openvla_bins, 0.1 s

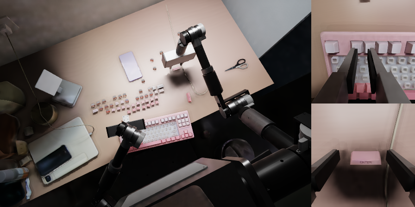R 106 -201 1084, -2 19 98, 95 -32 8, 54. L -123 114 971, -3 10 99, 97 -22 5, 11. Camera 1042, 0 -23 -97

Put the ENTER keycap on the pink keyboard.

128 129 131 128 128 128 160 128 128 128 128 128 128 32
